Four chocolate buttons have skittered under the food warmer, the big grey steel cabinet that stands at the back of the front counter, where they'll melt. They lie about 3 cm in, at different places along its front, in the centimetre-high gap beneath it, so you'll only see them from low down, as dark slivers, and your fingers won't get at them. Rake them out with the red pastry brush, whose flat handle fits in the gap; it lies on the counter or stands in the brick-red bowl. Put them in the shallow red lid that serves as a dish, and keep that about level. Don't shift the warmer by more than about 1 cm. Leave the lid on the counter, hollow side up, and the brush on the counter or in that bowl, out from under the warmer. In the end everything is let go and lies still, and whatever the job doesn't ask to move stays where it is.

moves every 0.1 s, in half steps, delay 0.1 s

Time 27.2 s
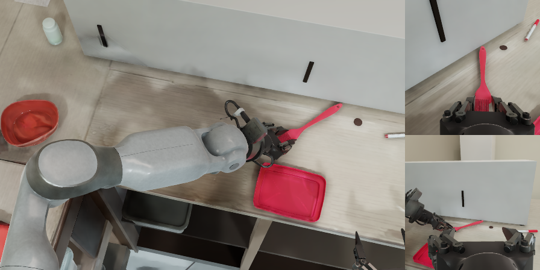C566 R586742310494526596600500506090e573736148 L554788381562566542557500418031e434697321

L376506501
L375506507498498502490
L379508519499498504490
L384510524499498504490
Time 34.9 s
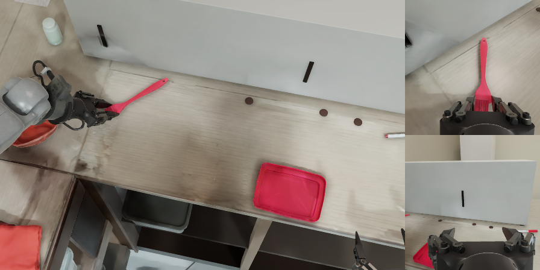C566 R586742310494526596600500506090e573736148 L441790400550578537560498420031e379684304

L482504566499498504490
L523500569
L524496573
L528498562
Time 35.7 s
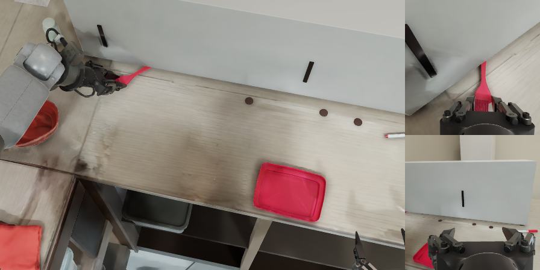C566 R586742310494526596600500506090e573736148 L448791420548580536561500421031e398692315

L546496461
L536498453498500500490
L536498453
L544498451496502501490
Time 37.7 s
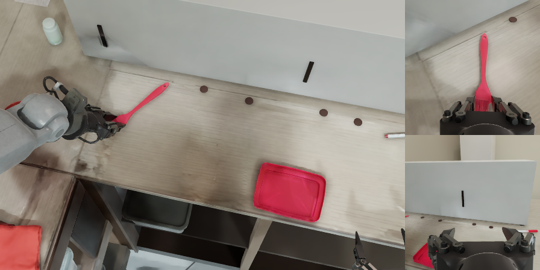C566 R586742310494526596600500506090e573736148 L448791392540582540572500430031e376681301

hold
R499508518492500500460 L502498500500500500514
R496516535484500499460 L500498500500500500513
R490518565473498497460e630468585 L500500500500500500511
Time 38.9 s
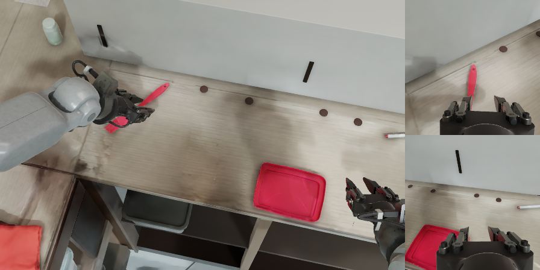C566 R582757342494571571600504504038e620681207 L469783400542580543573499432043e390679310

R487558625488496488500e438404701 L622504564506496497500
R483562603494496491500 L613514558506496497500
R486560588 L600520556506496497500
R488556590 L564526539e581530517
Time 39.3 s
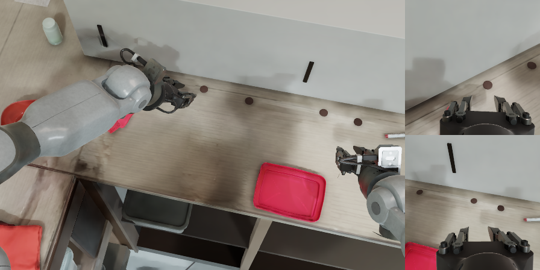C566 R582766365497576565600500504038e611661242 L494785411543577546574499433043e409684318

R486556590 L539524525e557520510
R488558590 L507514517
R486560590 L499508506
R487562584 L496500503
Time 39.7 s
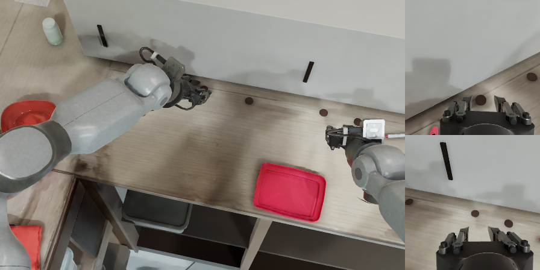C566 R580776383498576565600499504038e602666261 L502788415543577547575499433043e420689321

R487564580e457562573
R490554557e467554551
R490544534
R495524515
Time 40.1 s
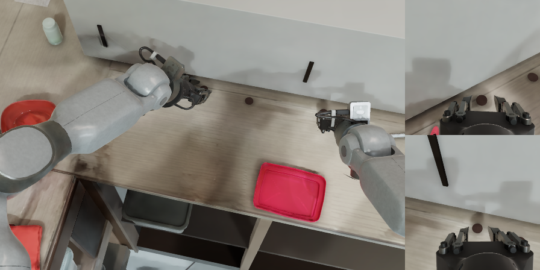C566 R579787396498576565600499505038e595675273 L502788415543577548575500433043e420689321

R495508507
R496500503
hold
R496500501
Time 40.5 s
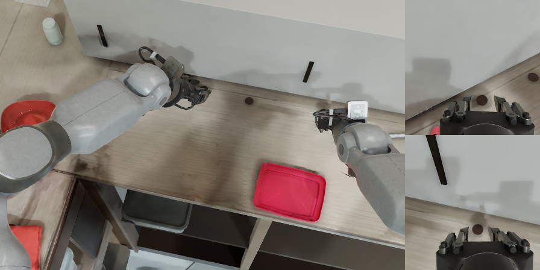C566 R579789398498576565600499505038e594677275 L501788416543577548575500434043e420689321

hold
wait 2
R500510502 L498510500500500500494
R501520506 L496518501500500500494
R501522504 L496520499500500500493
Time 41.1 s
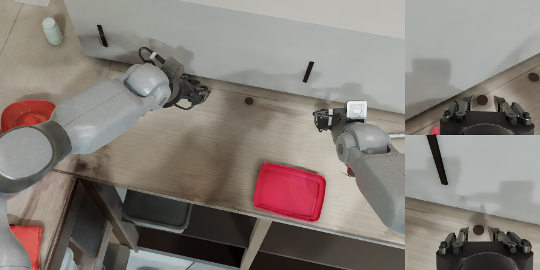C566 R579790398498576565600499505038e593677275 L501789416543577548575499434040e420689321

R498516502 L500514500
R500510498500498500493 L502508502500500500494
R499512496498498500493 L502508500500500500495
R501512494498500500475 L501508496498502500478
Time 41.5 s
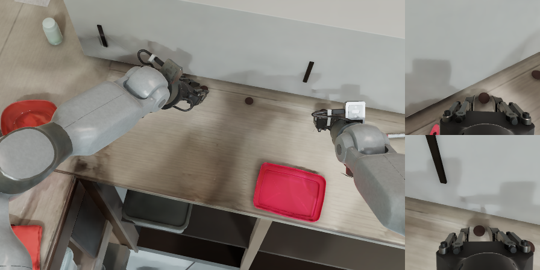C566 R578791399497576565600499505034e593679276 L501791416543576548575499434033e420691321

R500510492498500500479 L501508496498502502480
R499510492498500500486 L501508496498500502486
R499510492498500500492 L501506494500500502492
R499510492498500500492 L501506494500500500492
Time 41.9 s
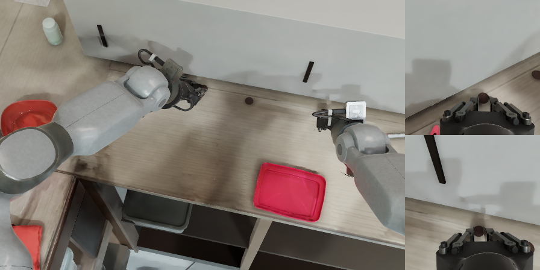C566 R579791400497576565600499505020e593679276 L501791416543576548575500434019e421691321

R499510492498500500492 L501506494498500500492
R499492492 L501488496
R499472492 L499470496
R504474497 L502472500
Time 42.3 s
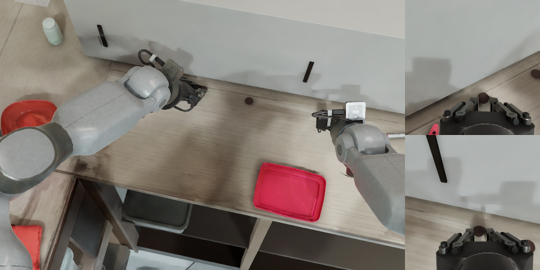C566 R578791398496577564600500506020e593679276 L501791415542577547575499434019e420690321

R510476508 L500476510
R510486508 L501488508
R507488507 L501488508
R508488509 L501488508
R508488509 L500488508
R507490507 L501488508
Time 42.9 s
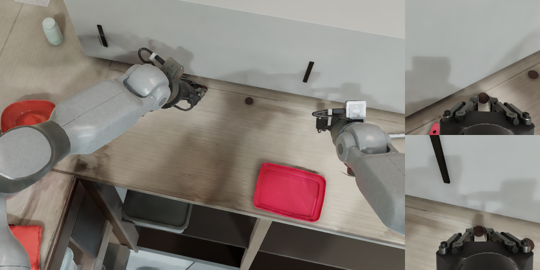C566 R578789398496577564600500506020e593677275 L501789415542577547575499434019e420689321

R505492505 L501492504
R504496501 L500496502
hold
hold
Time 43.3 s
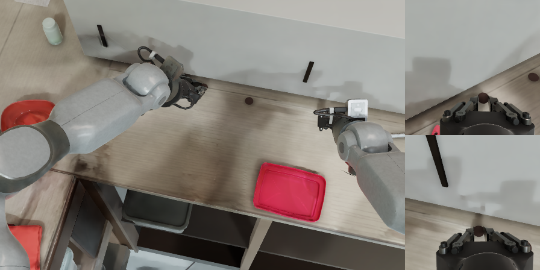C566 R579788398497576565600500505020e594677275 L501788415543577548575499434019e419688321

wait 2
R492492481500496500490 L512494486500502500490
R485484464 L523488469500504500490
R474472428502492500490 L536484453500508498490
R463466401502486502490 L540484444500508498490
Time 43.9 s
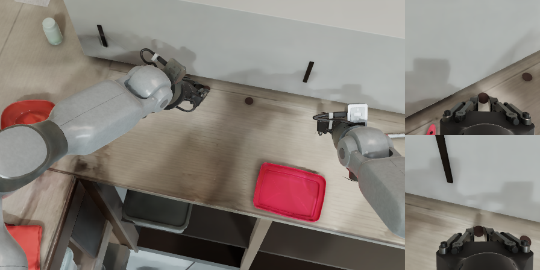C566 R576786393496576565600499508020e597674271 L503786412543577547574499433019e418686320

R456470376503484504490 L544486441500508500490
R457470370504484501490 L547486438500510500490
R449486361503484504490 L545488439500508498490
R450496363503484504490e559510393 L541490439500508498490
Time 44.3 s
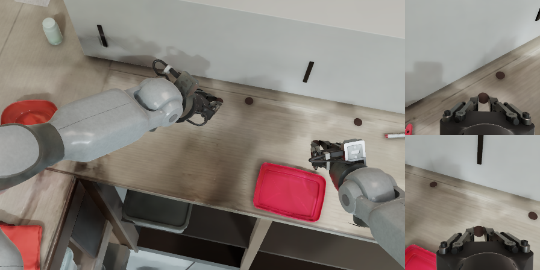C566 R568781370488574566598498520020e607667255 L512783401546576545570499429019e417683320

R456524376501488504490e547528416 L541492437500508500490
R462544395501492504490 L543490439500508500490e508480499
R478552435 L545490439500508498490
R489552463 L543494439502510500490
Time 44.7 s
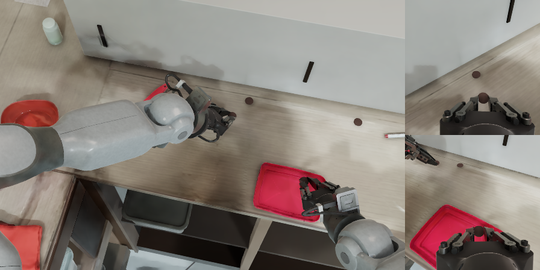C566 R560785348482573566596499528020e614670241 L520780390549576543567499426019e417680320

R498530488498500500519 L541498437500510500490
R499516494498500500519 L545496437500508500490
R498502500500500500515 L545496439500508500490
L547498436500510500490
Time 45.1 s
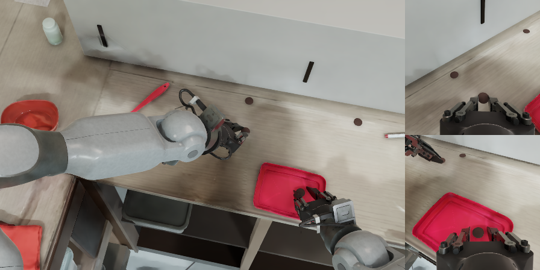C566 R559790345482573566596500528035e615672242 L528780378551575541563499422019e418678320

R503484504 L543500439500508500490
R505468507498504500500 L543502439500508498490
R529454537500508500500 L545506437500508498490e513518504
R548448562500510500500 L543510437500508500490e515522503
